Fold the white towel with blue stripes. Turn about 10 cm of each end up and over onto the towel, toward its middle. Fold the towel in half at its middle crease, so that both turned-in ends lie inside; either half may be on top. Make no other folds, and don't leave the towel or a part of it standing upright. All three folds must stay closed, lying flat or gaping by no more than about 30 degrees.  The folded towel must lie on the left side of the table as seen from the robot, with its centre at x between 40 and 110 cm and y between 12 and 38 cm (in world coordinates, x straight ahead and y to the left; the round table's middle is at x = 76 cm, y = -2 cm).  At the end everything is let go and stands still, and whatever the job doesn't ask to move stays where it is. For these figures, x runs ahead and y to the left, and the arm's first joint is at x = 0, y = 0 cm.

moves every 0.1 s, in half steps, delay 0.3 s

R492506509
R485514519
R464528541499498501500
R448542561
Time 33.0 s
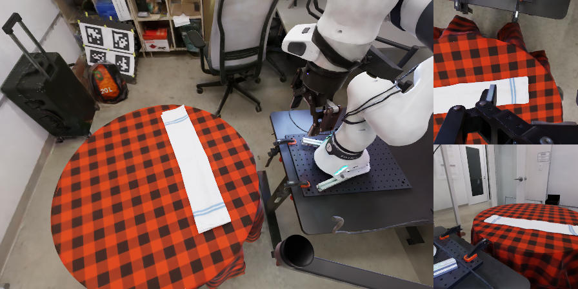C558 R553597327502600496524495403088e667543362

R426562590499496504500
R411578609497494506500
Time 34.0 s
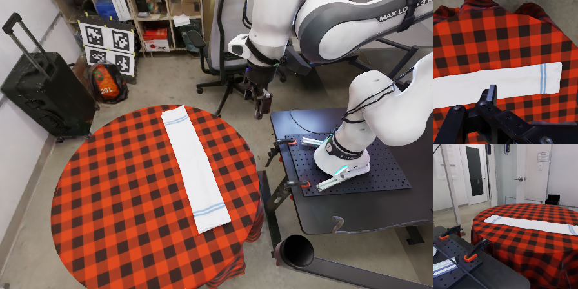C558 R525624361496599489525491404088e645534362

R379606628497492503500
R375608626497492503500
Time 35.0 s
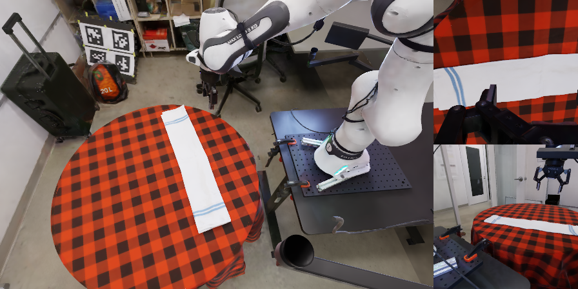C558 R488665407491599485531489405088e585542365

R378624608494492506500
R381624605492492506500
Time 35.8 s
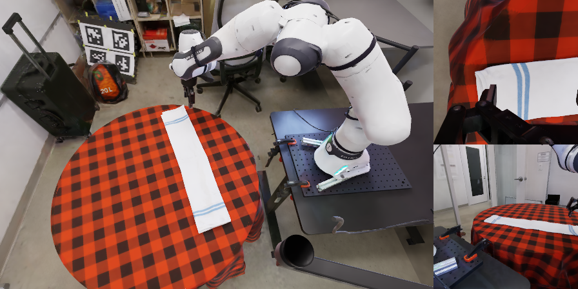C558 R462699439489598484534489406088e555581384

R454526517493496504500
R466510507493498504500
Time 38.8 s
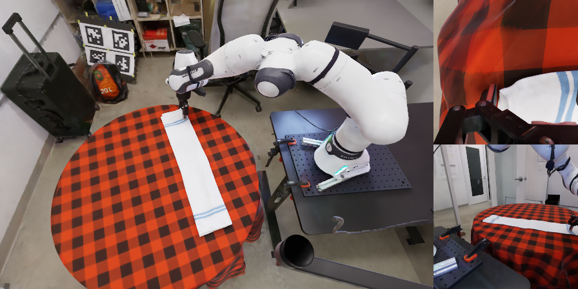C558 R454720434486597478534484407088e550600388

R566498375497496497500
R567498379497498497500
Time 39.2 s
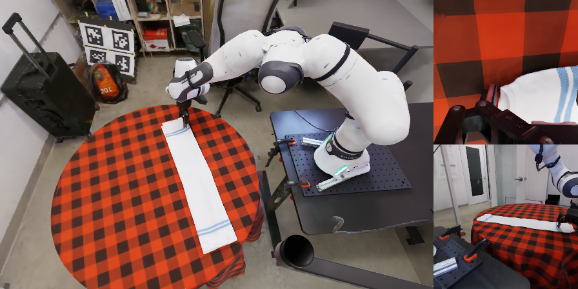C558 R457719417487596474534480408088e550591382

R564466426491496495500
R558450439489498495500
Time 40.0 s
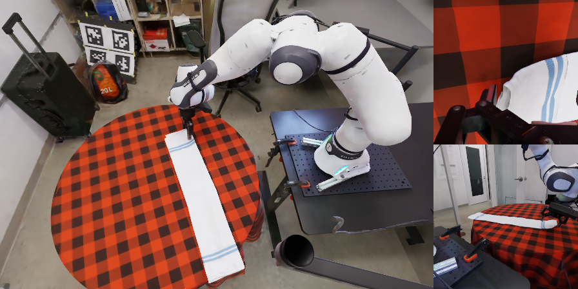C558 R465711396492593463534468411088e554578377

R555454431489500495500
R557462428493500496500
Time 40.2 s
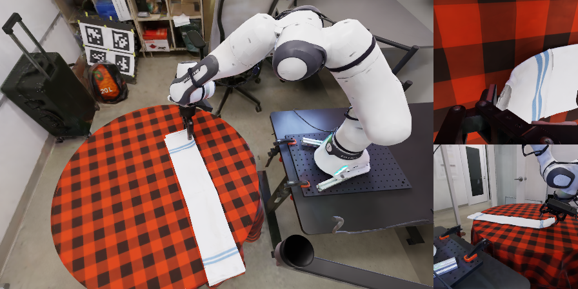C558 R466707392494591459533463413088e555575377

R560474419499500499500
R561482415506502500500
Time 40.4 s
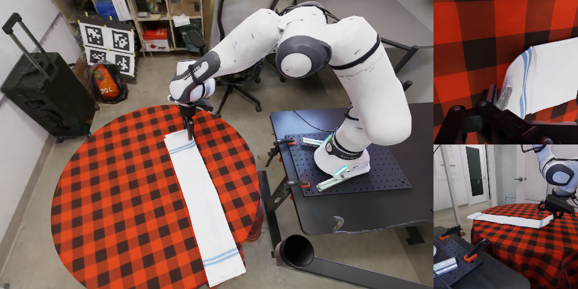C558 R468704388495589456533460415088e556572376

R563492411517502505500
R565500408529502508500
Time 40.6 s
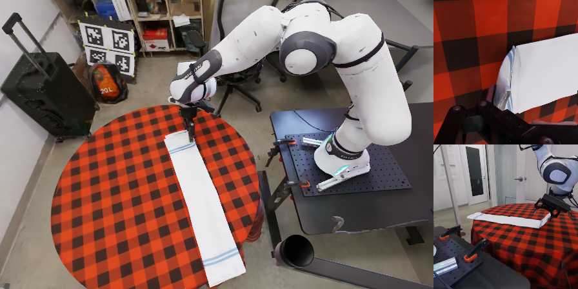C558 R470702382496588453533457416088e558570375

R572498392539502512500
R576492379544500514500
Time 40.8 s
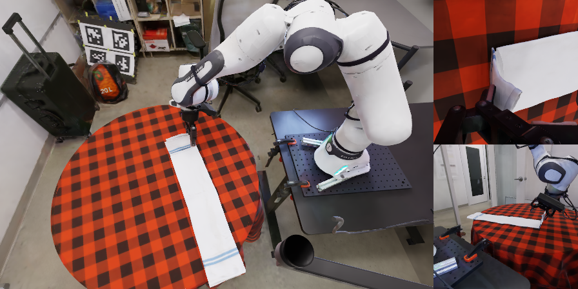C558 R471702376495589454533458415088e559567372

R580480366549500516500
R582472361549500516500
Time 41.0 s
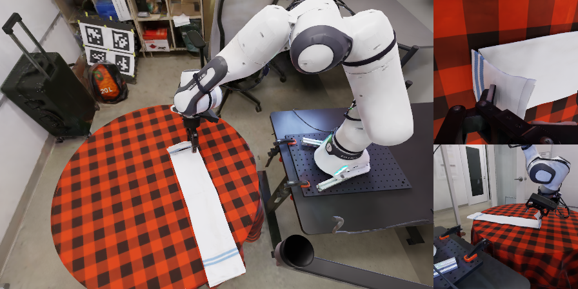C558 R473704368493592460533465413088e560563367

R582464358547500514500
R582460361547498514500
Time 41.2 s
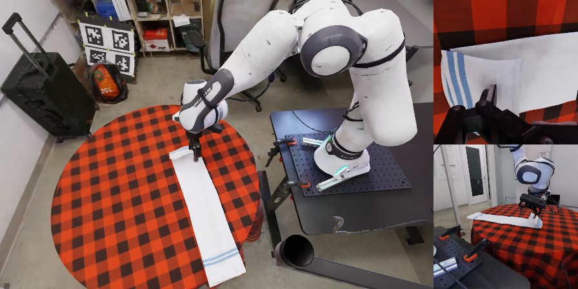C558 R476705357490595470534475409088e562560359

R576458368547498514500
R560462411536498512500
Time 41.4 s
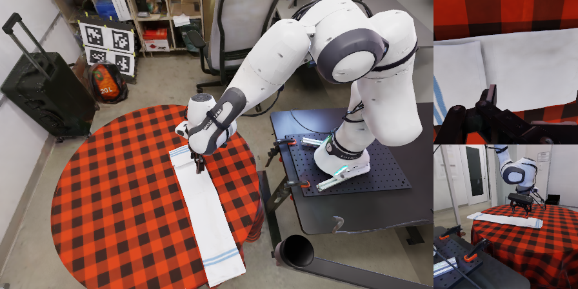C558 R480704343487597480534486407088e565557349

R554466414534498513500
R540470449526498511500
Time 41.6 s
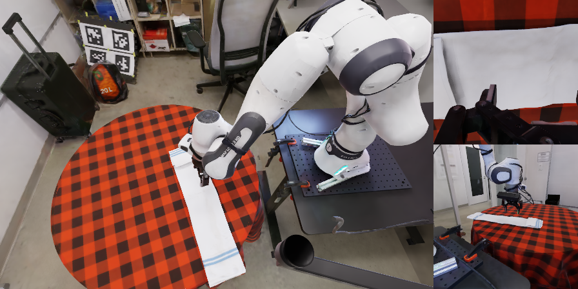C558 R484703331485599491535497406088e570555337

R539476435530498512500
R534484447526498511500
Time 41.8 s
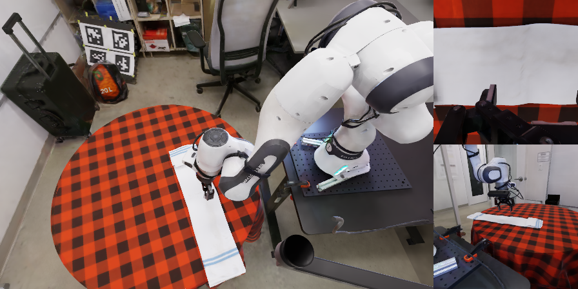C558 R488701321483599499535505406088e575554328

R541490413533498512500
R536496435527498509500
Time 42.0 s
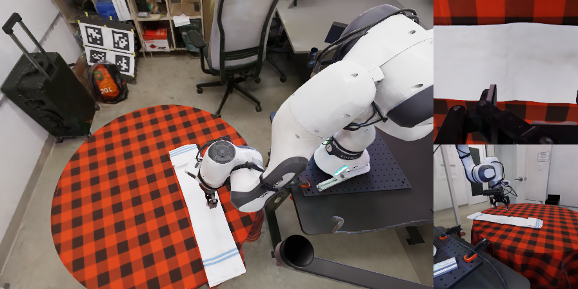C558 R490699315481598505534511407088e580554320

R538500404534498510500
R536504377543498513500
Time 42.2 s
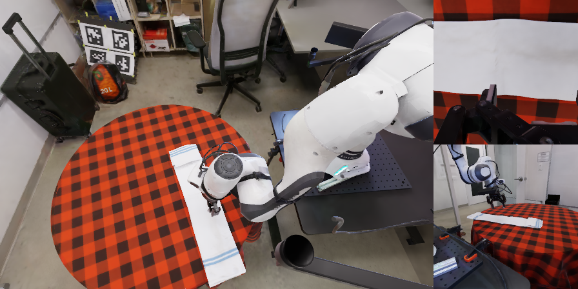C558 R493698307478597512533519408088e587555311

R536510352549498516500
R532514332553496520500
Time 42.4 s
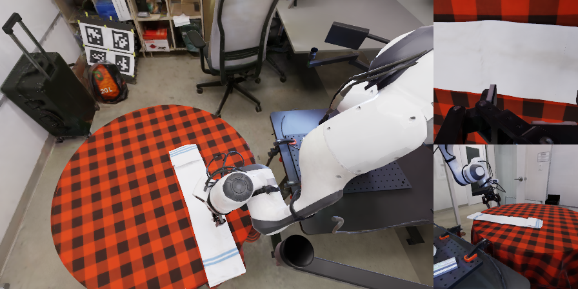C558 R496698301477596517533524409088e592557305

R527522338554496521500
R514524351553496523500
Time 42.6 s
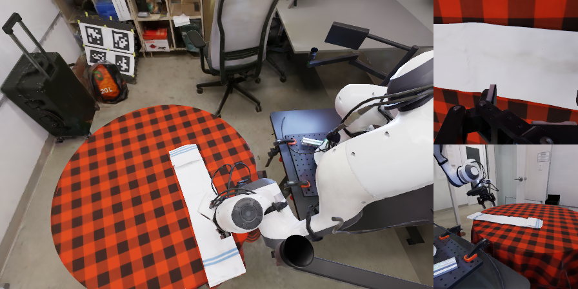C558 R501699289476594526532533411088e600562297

R498520380546498521500
R487516403542498520500
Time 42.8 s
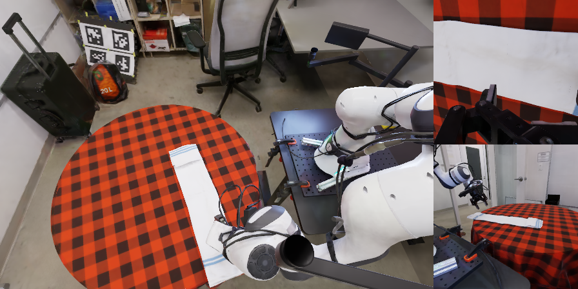C558 R507701274474589536532544416088e608570288

R478508436532498516500
R476502455524498512500
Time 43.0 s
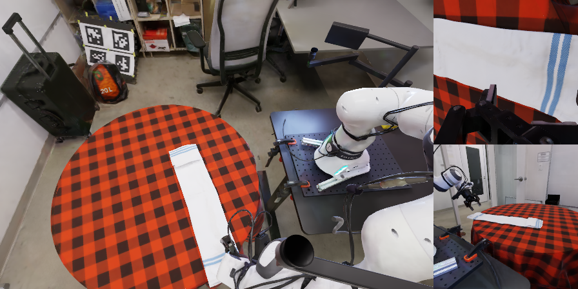C558 R510704262470584546530554421088e613579282

R475494477516498509500
R476486494511498505500
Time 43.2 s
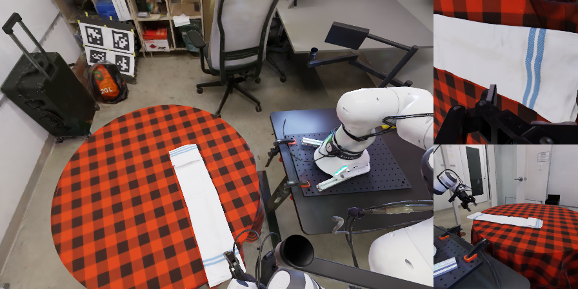C558 R511706255468579553528561426088e615587278

R476482502507498504500
R479480508506498503500
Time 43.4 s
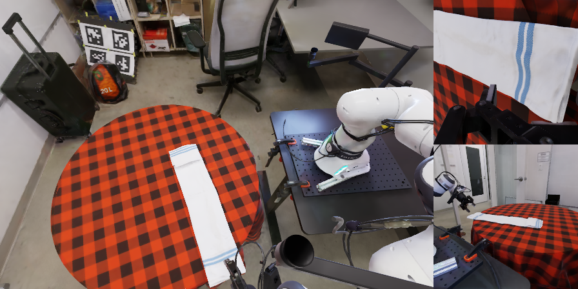C558 R511707252466576556527565429088e615592277

R482480508
R486482509
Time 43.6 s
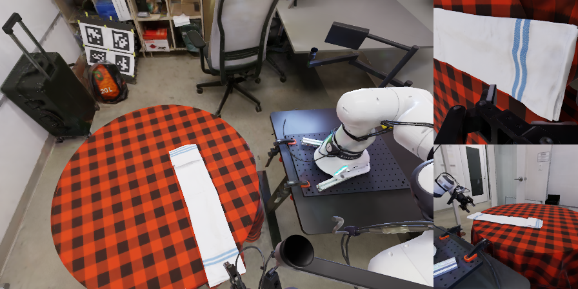C558 R510708251466575557527565429088e614594276

R490486507
R496490504
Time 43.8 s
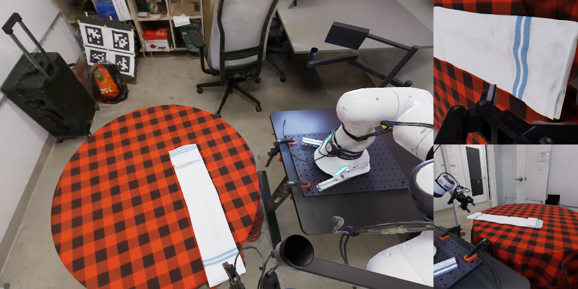C558 R509707252465575557526566430088e614594276

R501494501
R504496501
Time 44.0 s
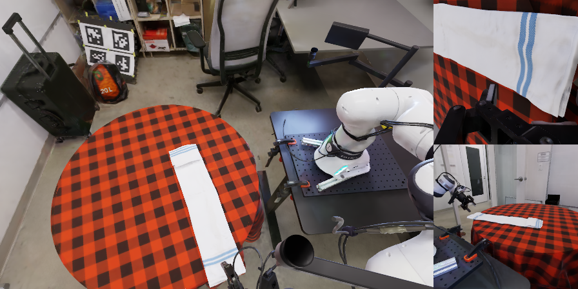C558 R508706252464573558526567431088e613594277

R506496500
R506496500
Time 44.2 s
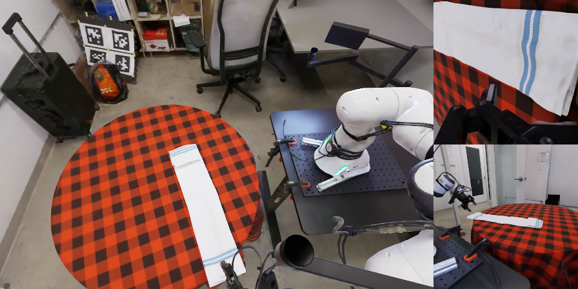C558 R507706252464573558526568431088e613594277

R506498500
R506498500
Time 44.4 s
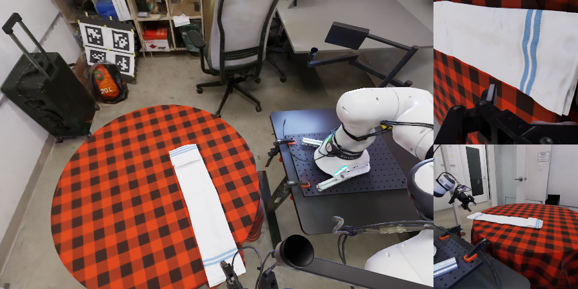C558 R507705252464573558526568431088e613594277

R504500501
R506502503
R504504504
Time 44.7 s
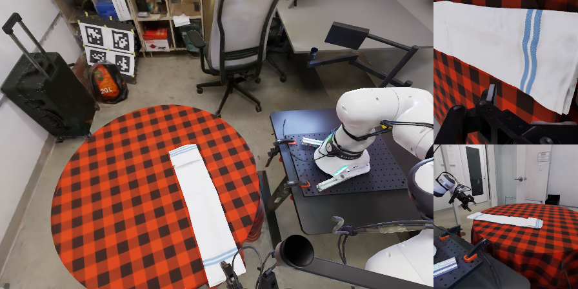C558 R508705252464573558526568431088e613594277

R504504504
R503504503
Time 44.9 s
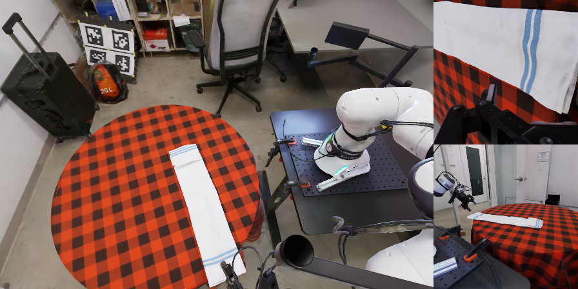C558 R508705252464573558526568431088e613593277

hold
hold
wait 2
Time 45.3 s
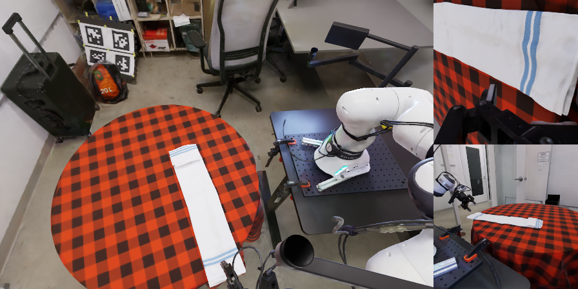C558 R508705252464573558526568431088e613593277

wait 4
R503514497
R507528496499498501500
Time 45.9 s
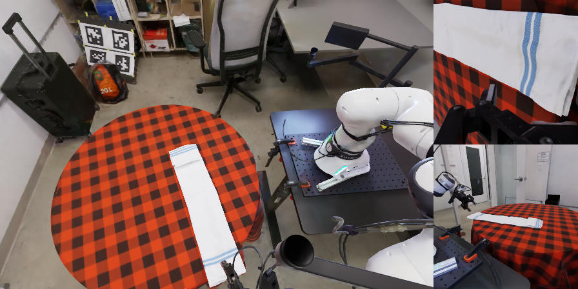C558 R508705253465573558526567431088e613593277

R510546495
R507558496499494501500
R499566499500494503500
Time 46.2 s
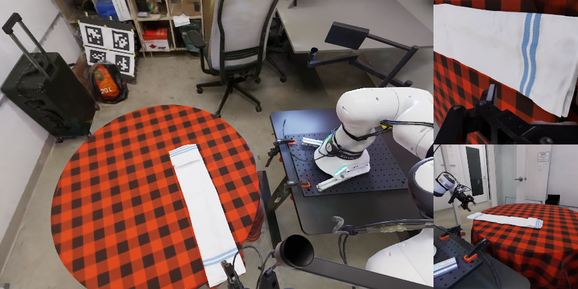C558 R510707252465574558527567431088e613593277

R489572503502496504500
R482568510502496504500
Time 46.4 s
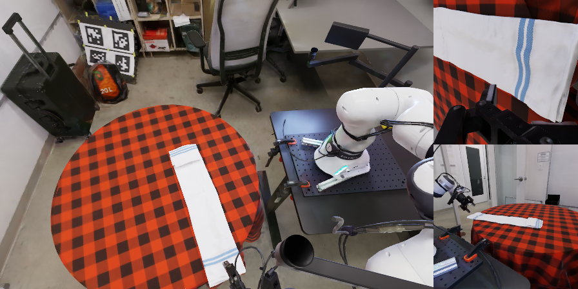C558 R511709252466574557527566430088e613594277

R475562512502496504500
R469550515500496506500
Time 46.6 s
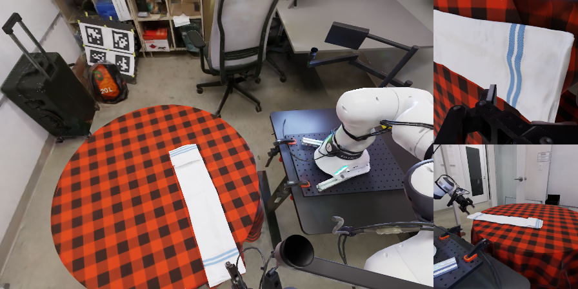C558 R513713253466575557528566430088e613595276

R468538516500496506500
R468520519
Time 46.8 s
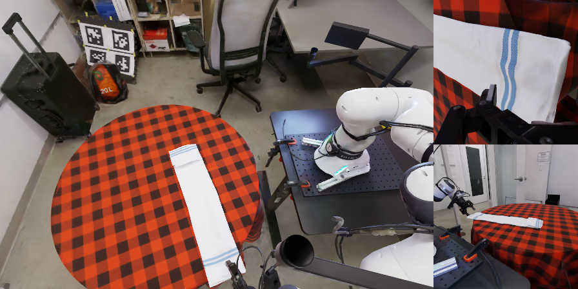C558 R512718254466574557528566431088e612597276

R471508522
R475490520
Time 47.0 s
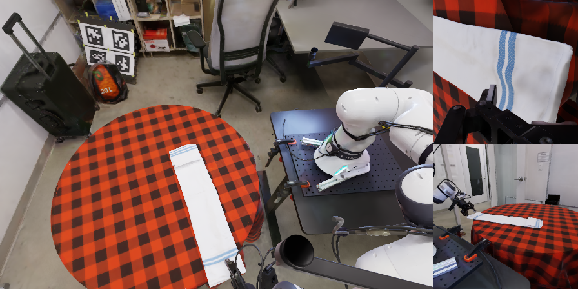C558 R511720256465574557528566431088e611599276

R479476519
R482456516
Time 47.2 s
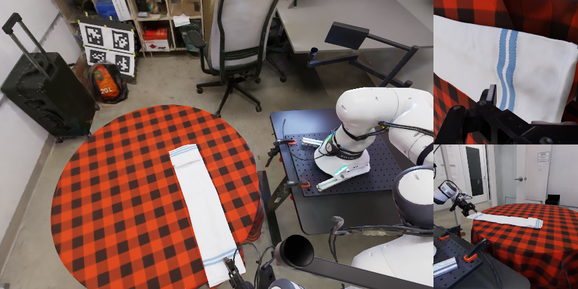C558 R510721257465574557528566431088e611599276

R485442516
R486430517
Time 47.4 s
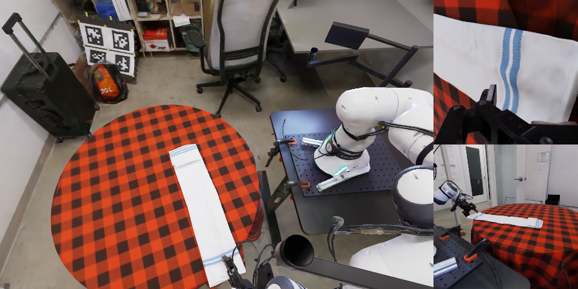C558 R509721258465574557527567431088e610599276

R489426523
R488428530
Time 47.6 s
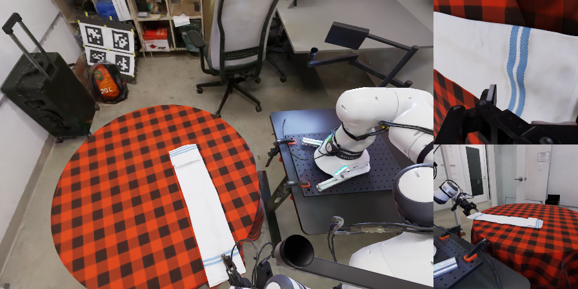C558 R508718259464574557527567430088e610597276

R488432536
R487442537
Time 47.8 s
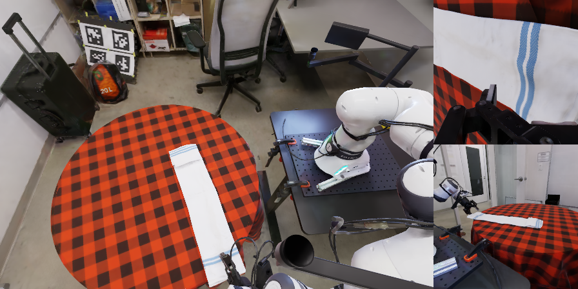C558 R507713260464574557526566430088e611593277

R488450536
R489466526503494500500
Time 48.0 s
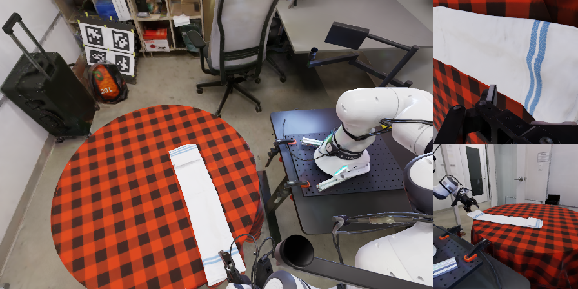C558 R506708262464574557526567430088e611590278

R492478517503494500500
R493486507503494500500
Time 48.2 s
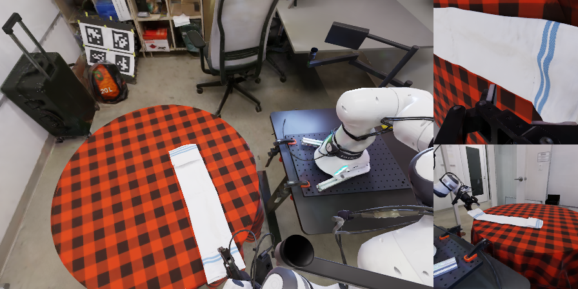C558 R506705264465574557526567430088e612587279

R492488503501494501500
R490490502501494501500
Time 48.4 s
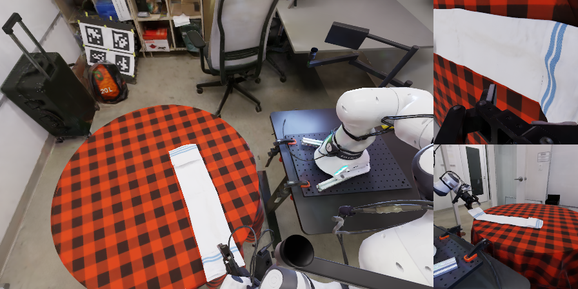C558 R506703266465574557526566430088e612585279

R490490502501494501500
R493494502
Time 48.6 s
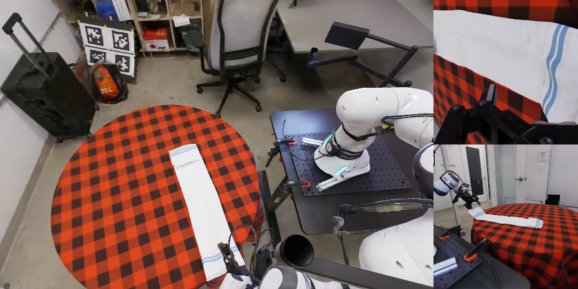C558 R506703266465574557526567430088e612585280

R497498500
hold
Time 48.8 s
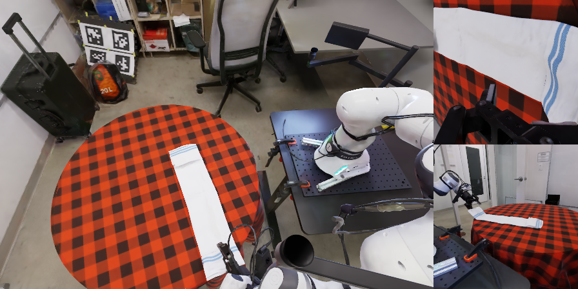C558 R505702266464574557527567431088e613585280

R499504499
R499504499
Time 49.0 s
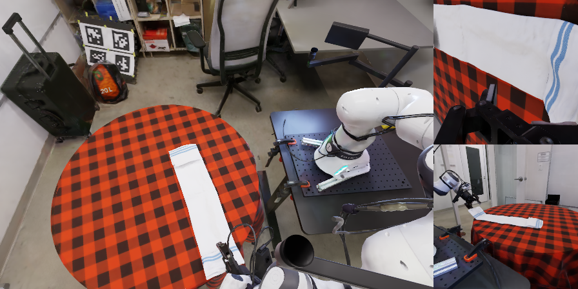C558 R505701266463573557528567432088e613584279

R499504499
R499504499
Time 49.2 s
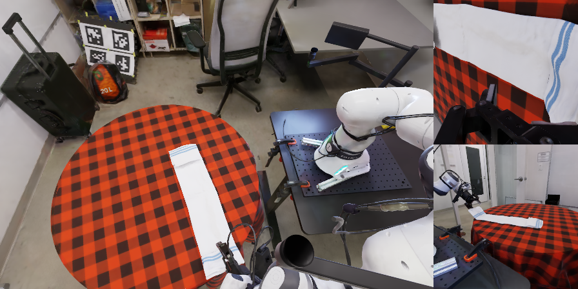C558 R505701266463573557528567432088e614584279

R499504499
R499504499
R499504499
R499504499
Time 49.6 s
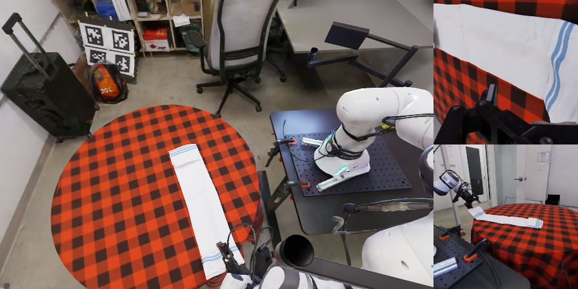C558 R505701266463574557528567431088e614584279

hold
hold
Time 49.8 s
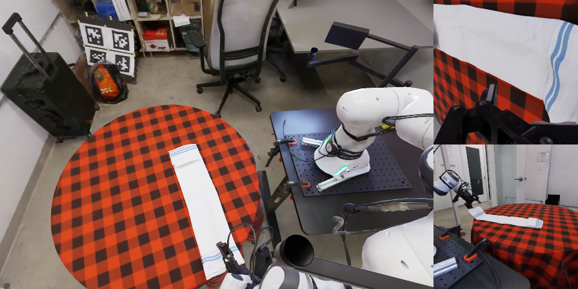C558 R505702266463574557528567431088e614584279

hold
R497498497
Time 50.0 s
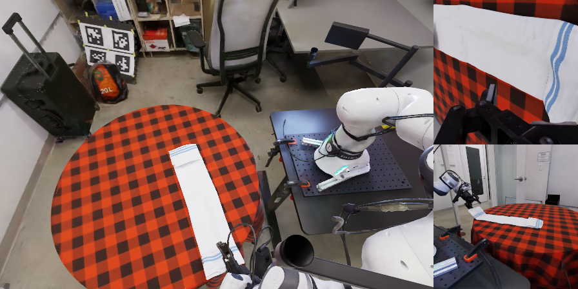C558 R505702266463574557528567431088e614585279

R498498496
R498498496494500497460
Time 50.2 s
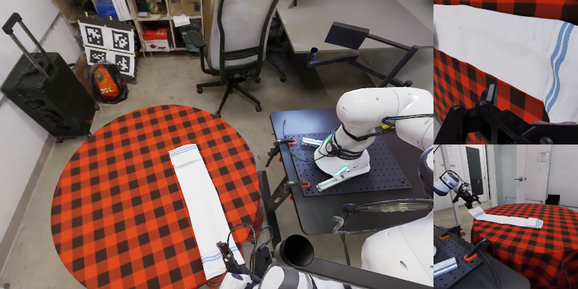C558 R505702267463574557528567431088e614585279

R498498496490500496460
R501496496480500492460
R504496498473502488460
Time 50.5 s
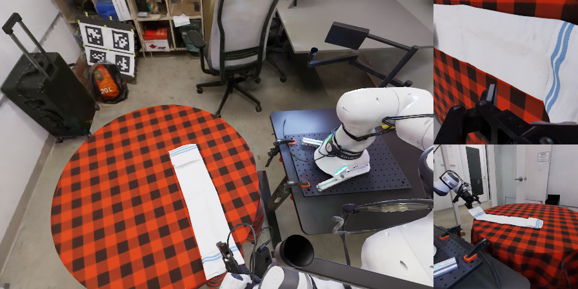C558 R505702266463574557528567431084e614585279

R510492504466502484460
R518490504461502480460
